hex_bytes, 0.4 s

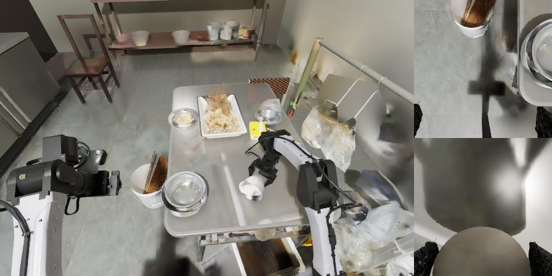R 219 780 474, -27 94 -22, 78 8 -62, 71. L -325 523 306, -2 89 46, 100 -2 7, 94. Camera 838, -1 72 69, 100 2 0

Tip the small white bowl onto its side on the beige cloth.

84C8088AC7C97EF80D524800800800800800800000
